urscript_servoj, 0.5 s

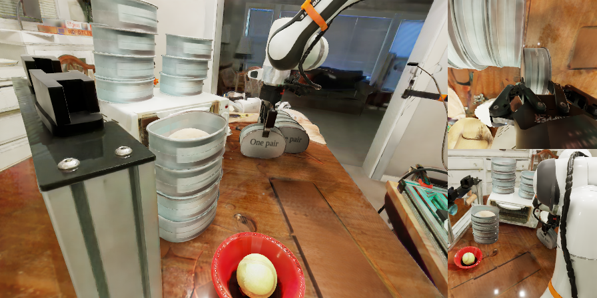R joints 6 23 -24 -120 17 142 -53, 553 -181 98, 0 1 -100, -39 92 0, 58. Camera 443 549 363, 29 -85 -44, -92 -37 10
servoj([0.0971, 0.4014, -0.4177, -2.1000, 0.2907, 2.4773, -0.9234])
rq_move(88)

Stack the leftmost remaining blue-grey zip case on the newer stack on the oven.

servoj([0.1368, 0.2858, -0.4619, -2.0903, 0.2011, 2.3680, -0.8553])
rq_move(203)
